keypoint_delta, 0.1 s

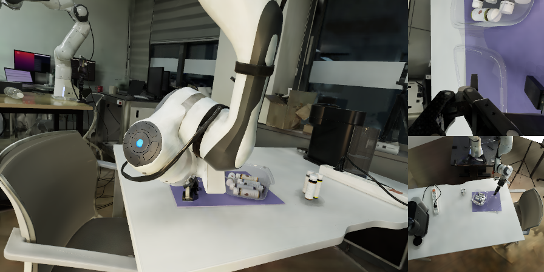R 15 250 629, 29 46 84, 9 86 -50, 60. Camera 302, 3 20 98, 99 -13 0

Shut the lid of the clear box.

R503502519500508498498499501
